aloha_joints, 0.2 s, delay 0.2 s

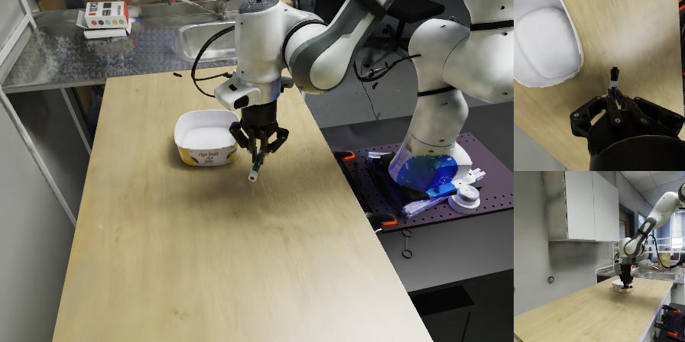R joints 14 -5 -17 -149 -1 144 -66, 435 -15 83, 1 3 -100, -90 43 1, 16. Camera 568 590 639, -15 -70 -70, -98 21 0
[0.243, -0.092, -0.292, -2.602, -0.025, 2.516, -1.152, 0.19]

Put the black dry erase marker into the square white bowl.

[0.147, 0.082, -0.401, -2.283, 0.023, 2.356, -1.404, 0.00]
